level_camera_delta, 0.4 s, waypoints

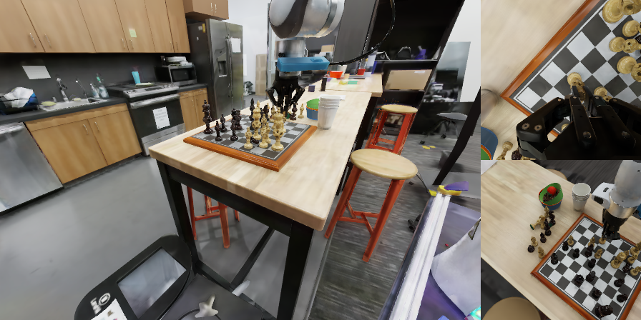R 146 179 640, -1 100 0, -99 -1 -17, 15. Camera 271, -1 49 87, 100 3 0

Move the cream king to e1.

R547462534499515499486
